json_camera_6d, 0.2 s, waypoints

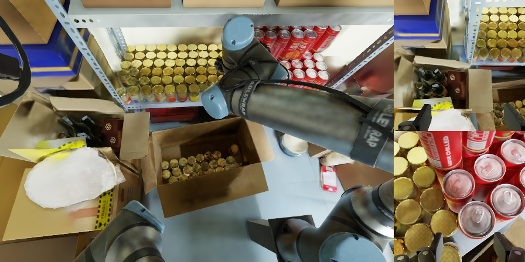R 149 -231 696, 19 0 98, 88 43 -17, 66. L -337 -90 281, -10 -8 99, 99 -7 9, 87. Camera 1026, 4 -42 -91
{"right": {"position": [0.149, -0.231, 0.696], "rotation": [0.427, -0.901, -0.081, 0.885, 0.434, -0.169], "gripper": 0.066}, "left": {"position": [-0.337, -0.090, 0.281], "rotation": [-0.066, -0.994, -0.091, 0.993, -0.074, 0.090], "gripper": 0.087}}

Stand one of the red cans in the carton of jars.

{"right": {"position": [0.172, -0.246, 0.695], "rotation": [0.533, -0.827, -0.179, 0.799, 0.562, -0.215], "gripper": 0.066}, "left": {"position": [-0.337, -0.090, 0.281], "rotation": [-0.066, -0.994, -0.091, 0.993, -0.074, 0.090], "gripper": 0.087}}
